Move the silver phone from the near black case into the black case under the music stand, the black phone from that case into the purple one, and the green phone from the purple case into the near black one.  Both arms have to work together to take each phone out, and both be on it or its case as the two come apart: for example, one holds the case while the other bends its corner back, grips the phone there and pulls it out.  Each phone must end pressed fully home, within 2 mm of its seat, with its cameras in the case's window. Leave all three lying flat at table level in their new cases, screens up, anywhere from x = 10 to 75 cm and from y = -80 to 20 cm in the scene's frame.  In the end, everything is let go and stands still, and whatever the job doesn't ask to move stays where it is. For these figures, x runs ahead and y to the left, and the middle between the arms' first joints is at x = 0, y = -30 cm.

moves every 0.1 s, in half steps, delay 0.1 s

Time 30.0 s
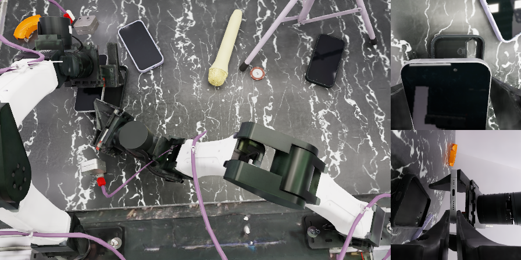C572 R437684323415522547474404497008 L438695347524585547597477491087

R510530502494504490493 L495474488484502491500
R510528502494504490493 L496476494487502489500
R508524502496504492493 L496470500489502489500
R508518502496504494493 L494466504490502490500
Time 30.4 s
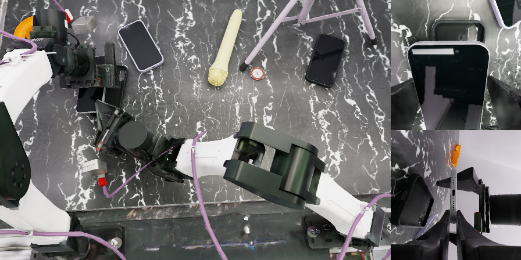C572 R437686323415526547470405498008 L437693344526589538597476492087

R506512502 L494466504490502490500
R504508502 L496470504492502490500
L498476506496500490500
L500480508500500492500
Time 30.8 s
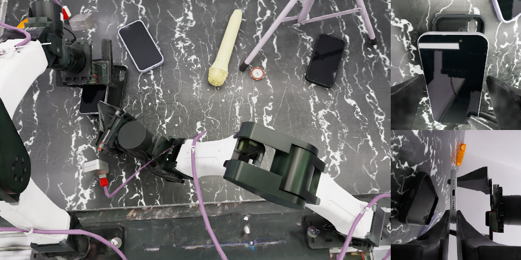C572 R438688323417528548468405500008 L436691342527591533596475492087

L499482512502498492500
L499480518504498492500
L499480520506498492500
L499482520506498492500
